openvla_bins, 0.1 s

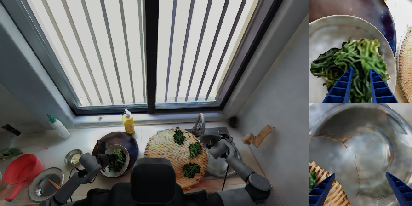R 478 384 1114, 31 35 88, 79 42 -44, 100. L -289 402 1048, 24 21 95, 91 -40 -13, 30. Camera 1367, 1 -69 -73

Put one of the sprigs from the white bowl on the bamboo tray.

128 128 128 128 128 128 250 148 121 125 136 139 146 61
